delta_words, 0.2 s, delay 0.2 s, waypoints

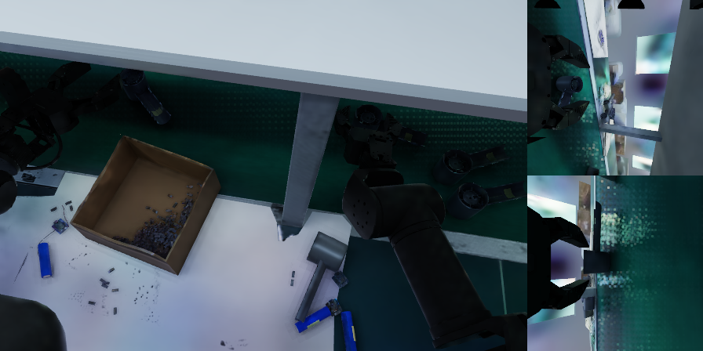R 234 716 519, 22 44 87, -97 0 24, 82. L -342 641 579, 47 18 86, 88 0 -48, 82. Camera 770, 0 89 45, 100 0 0

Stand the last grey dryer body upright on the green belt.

R left 1 up 46 near 33 tipaway 1 cw 4 tipleft 4 close 1 L down 1 tipaway 0 close 1
